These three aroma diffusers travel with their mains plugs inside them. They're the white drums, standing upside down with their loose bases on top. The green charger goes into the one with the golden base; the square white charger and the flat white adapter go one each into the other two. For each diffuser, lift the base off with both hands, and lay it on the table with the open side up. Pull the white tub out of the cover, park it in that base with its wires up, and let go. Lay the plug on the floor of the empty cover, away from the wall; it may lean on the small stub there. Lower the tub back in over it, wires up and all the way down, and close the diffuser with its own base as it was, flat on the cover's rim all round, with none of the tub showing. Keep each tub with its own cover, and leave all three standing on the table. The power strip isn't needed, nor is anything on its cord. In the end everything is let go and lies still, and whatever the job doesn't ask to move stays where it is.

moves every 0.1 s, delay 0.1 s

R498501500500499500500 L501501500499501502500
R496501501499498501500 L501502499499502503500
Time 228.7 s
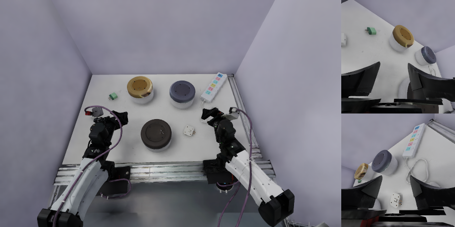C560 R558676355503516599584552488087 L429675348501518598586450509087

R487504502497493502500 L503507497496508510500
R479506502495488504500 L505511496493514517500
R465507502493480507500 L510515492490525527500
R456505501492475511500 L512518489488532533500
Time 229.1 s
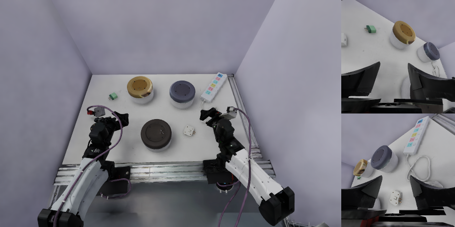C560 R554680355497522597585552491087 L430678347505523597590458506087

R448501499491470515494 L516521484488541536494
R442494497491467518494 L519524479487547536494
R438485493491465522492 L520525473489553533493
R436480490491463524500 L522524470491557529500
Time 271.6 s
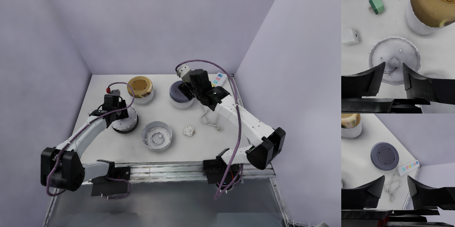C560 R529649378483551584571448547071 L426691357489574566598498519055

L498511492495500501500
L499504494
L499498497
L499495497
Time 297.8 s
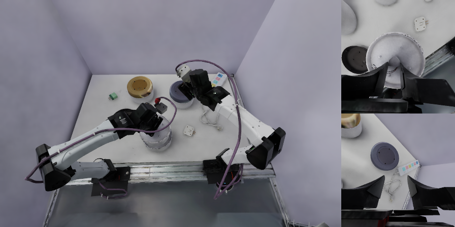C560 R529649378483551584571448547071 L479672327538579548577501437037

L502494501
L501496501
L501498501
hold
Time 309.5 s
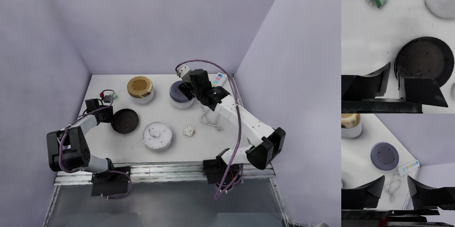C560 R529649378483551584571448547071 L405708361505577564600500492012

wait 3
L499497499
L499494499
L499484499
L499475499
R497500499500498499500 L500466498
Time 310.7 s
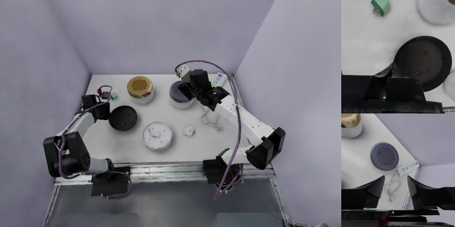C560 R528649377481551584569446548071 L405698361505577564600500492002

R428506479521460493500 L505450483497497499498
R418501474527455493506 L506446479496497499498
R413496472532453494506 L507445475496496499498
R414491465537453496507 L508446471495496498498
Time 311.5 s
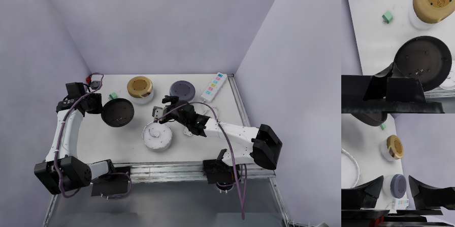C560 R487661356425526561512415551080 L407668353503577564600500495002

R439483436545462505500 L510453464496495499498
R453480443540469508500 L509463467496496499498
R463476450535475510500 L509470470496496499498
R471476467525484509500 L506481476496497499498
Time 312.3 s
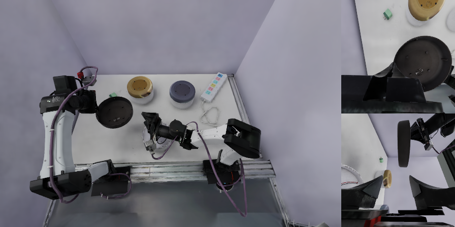C560 R464662333404501527501400506084 L410652343502579561600499498002

R491484494504497505500 L503491493
R493487494503497504500 L503491494
R493489494503497503500 L502491495
R493490494503497503500 L501494496
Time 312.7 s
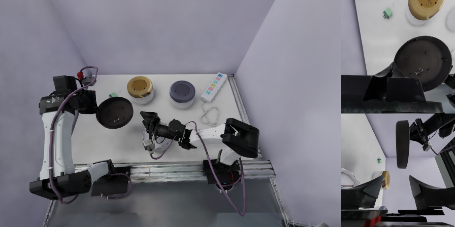C560 R463660333404499526502400505084 L411651342502579561600499499002

R493490494502497503500 L500498498
R494492495502497503500
R497495496501498502500
R499498498
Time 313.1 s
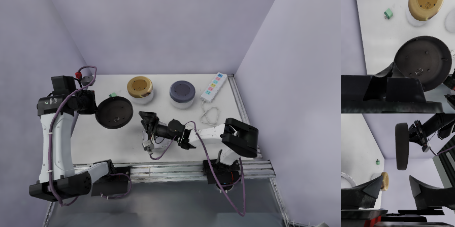C560 R461658332403496524504400503084 L411650341501578562600499500002

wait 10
R499500501
R498499501
R494495501500500498500
R490492501500500497500
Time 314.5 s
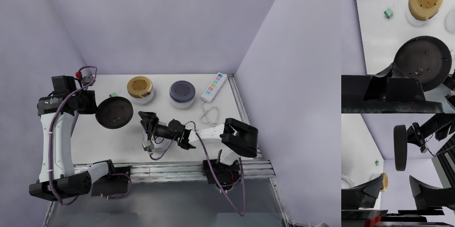C560 R461657332403495524505400502084 L411650341501579562600499500002

R487492501500500495500
R487495501499500494500
R488499501499500492500
R488501502498501492500
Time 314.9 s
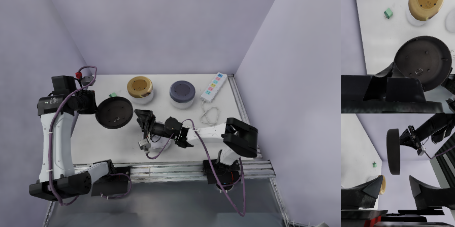C560 R457652332403495522506400501084 L411650341501579562600499500002

R488504503499501493500
R488507504499501494500
R487511506499502494500
R487513507498502494500
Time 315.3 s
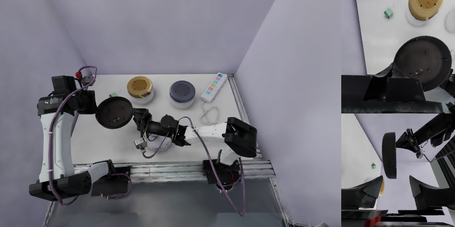C560 R453650331402497521503400501084 L411650341501579562600499500002

R487512507498502495500
R488510507499502496500
R489511507499502497489
R489512506499502497489
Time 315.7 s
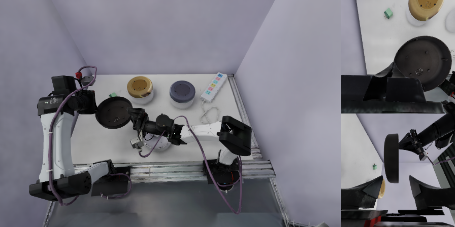C560 R449651333402499521501400502083 L411650341501579562600499500002

R492510505499502497489
R494506504
R498503504
R499503504
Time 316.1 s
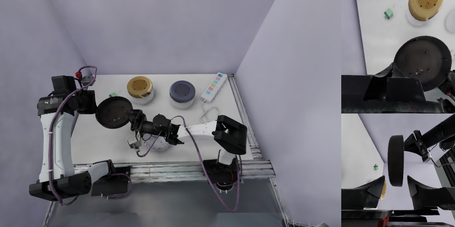C560 R446654333402501521500400502071 L411650341501579562600499500002

R500504504
R500505504
R500504504
R500504504
R500504503
R500504503
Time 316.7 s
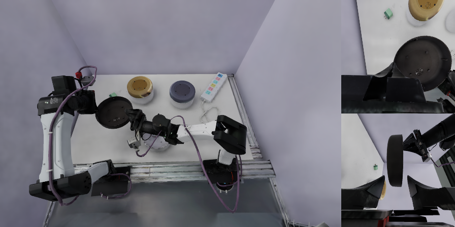C560 R446654333402501522500400502071 L411650341501579562600499500002

R500504501
R500503501
hold
hold
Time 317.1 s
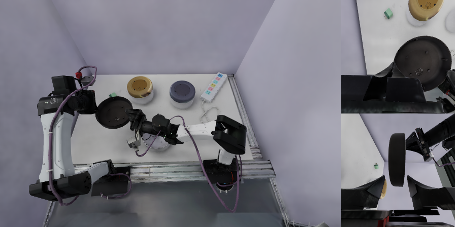C560 R446655334403502523498400503071 L411650341501579562600499500002

hold
hold
R500499500500500501460
R500499500500500501460
R500499500500500501460
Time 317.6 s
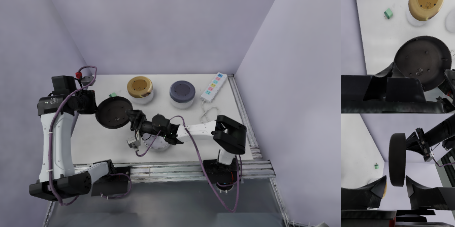C560 R446655334403502523498400503048 L411650341501579562600499500002

R500499500500500500465
R500499499500500501465
R500499499500500501466
hold
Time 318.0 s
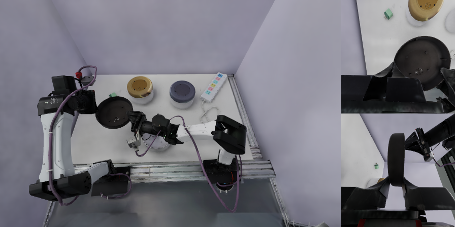C560 R446655334403502523498400503035 L411650341501578562600499500002

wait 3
L500500499499500500514
L500500499499500500505
hold
R501498500
R501497500
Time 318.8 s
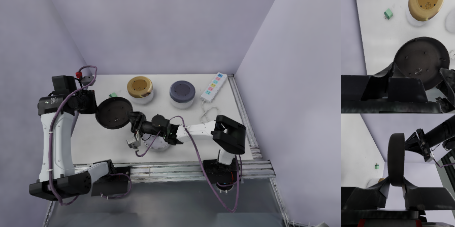C560 R446655334403503523498400503035 L411650341501578562600499500004

R501497500
R501497500
R501498500 L500499499500500500513
L500499499500500500513
L500498499501500500510
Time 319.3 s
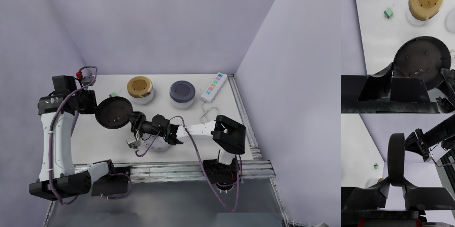C560 R446655334403501523499400503035 L411651341501579561600499500011

hold
L500498500
hold
L500496500501500500511
L500494499501500500511
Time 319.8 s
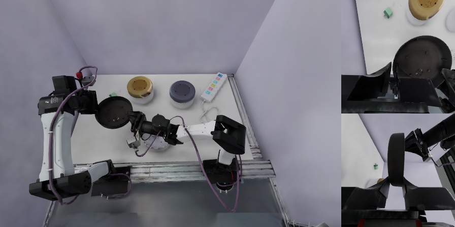C560 R446654334403501523500400502035 L411651341501579561600499500018

L500483496501500500510
L500475493
R501502500 L500469490
R501502500 L501470488
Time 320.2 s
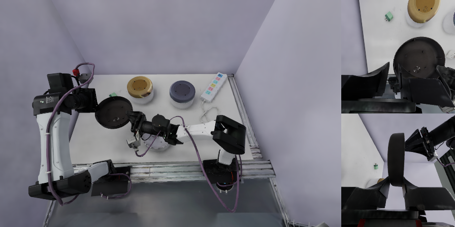C560 R446654334403501523499400502035 L411644341501577564600499500029

R506502502494500501490 L499484487496501499500
R510502503489500503490 L497495486495500499500
R519505504477500506490 L494510486495500497500
R527503505468500510490 L492517488496500496500
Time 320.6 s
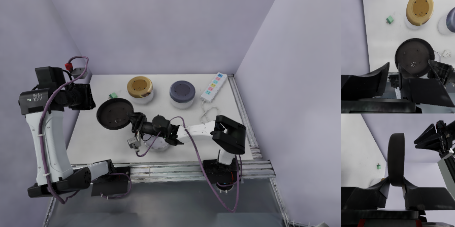C560 R447658334403504523498400509035 L411636338501576565600499500029

R532500505459501515490 L495524489496501494500
R534499505453501518490 L499531489496503492500
R531499501449499520490 L505535492496505489500
R528498496446497522490 L508537495497506487500
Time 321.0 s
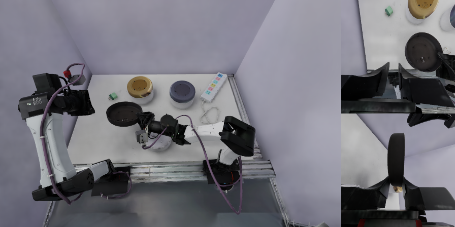C560 R457661336404504527508411544035 L409643333505580560600493502029

R525495493445496524490 L514538497498507484500
R523491490445496525490 L518539498498508482500
R522489487445495525490 L523539496499509480500
R521487486446494525490 L526539496499509478500
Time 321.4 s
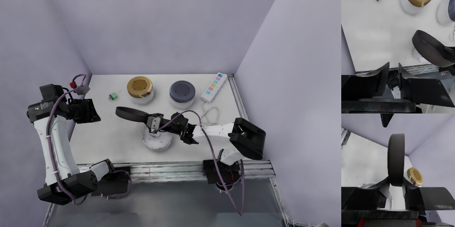C560 R466663335404501528523448582035 L413655330520582554597477499029

R520486486446493525490 L530538494499508476500
R520487485445492524490 L532537493499508474500
R519490484445492523490 L533535491499507472500
R520491483445491521490 L534533490499506471500
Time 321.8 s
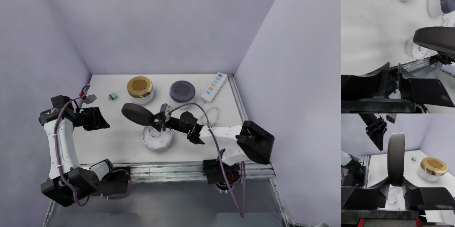C560 R473662333404496528528501596035 L420668326541578548589455496029

R520494484444491520490 L534530489499504471500
R521496485444491518490 L534528489500503470500
R521501487443493516490 L531525489500501470500
R521505487443493514490 L529524489500499471500
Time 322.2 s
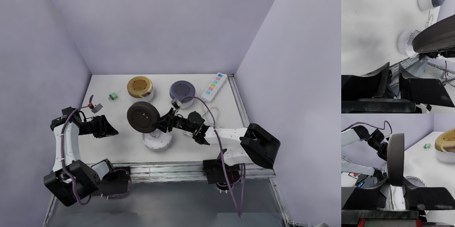C560 R480663330404495528521555581035 L430679322561566543575434496029

R522510488443495512490 L526520489500498472500
R522514490444496511490 L525518489501497474500
R520516492449497508490 L520514491502496477500
R518516493454498507490 L517511492502495480500
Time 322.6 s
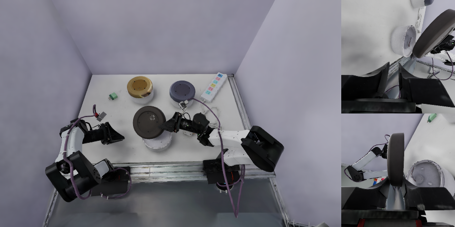C560 R487668328404502529514591539035 L436687318574552543557418500029

R513513494465498505490 L513506496503496485500
R510513494474498503490 L510503497503497488500
R507513494484498502490 L507500499503498491500
R505516495490498500490 L506499499502498493500
